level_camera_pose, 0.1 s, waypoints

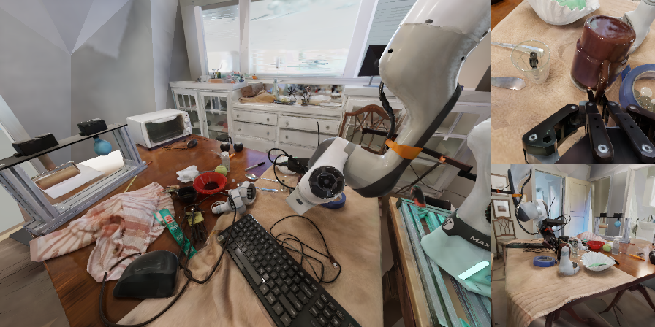R 235 450 521, 19 69 69, 98 -7 -21, 10. Camera 498, -1 51 86, 100 2 0
R559612380519569569598493479010

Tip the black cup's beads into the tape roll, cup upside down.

R560614384519561577598493482000
